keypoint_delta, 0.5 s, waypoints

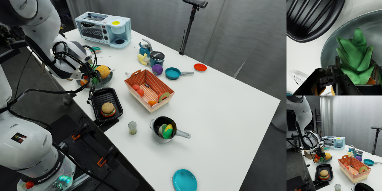R -300 639 700, 34 92 20, -88 23 41, 49. Camera 698, 0 75 66, 100 0 0

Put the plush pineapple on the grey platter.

R497506506461511519531492485
